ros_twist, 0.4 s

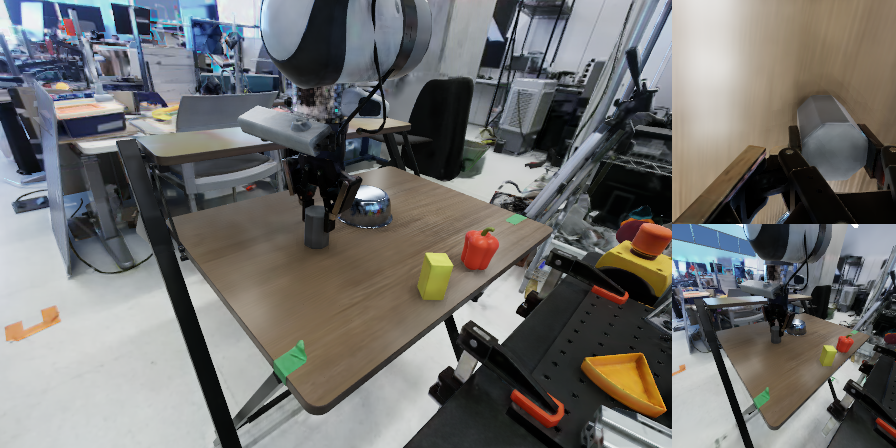R 637 139 29, 0 -2 -100, 98 20 0, 44. Camera 256 427 282, 67 -57 -48, -62 -78 8

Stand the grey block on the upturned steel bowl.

twist: {linear: {x: 0.002, y: -0.009, z: 0.042}, angular: {x: -0.01, y: 0.00, z: 0.02}}
gripper: {position: 0.001}
